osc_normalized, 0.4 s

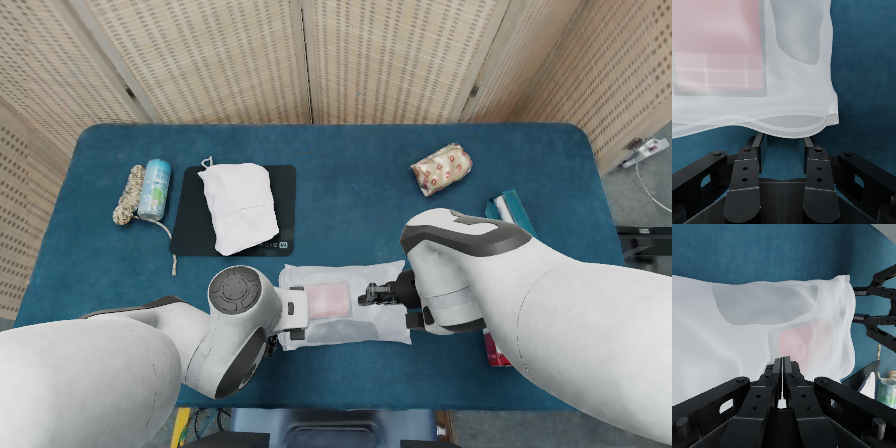R 366 -57 61, -5 68 -73, -4 73 68, 1. L 306 139 29, -1 1 -100, -100 -10 1, 30. Camera 199 -6 854, 39 2 -92, 4 -100 -1

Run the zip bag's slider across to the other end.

[0.000, 0.000, 0.000, 0.000, 0.000, 0.000, 0.99, -0.083, -0.129, 0.000, 0.000, 0.000, 0.000, 0.30]
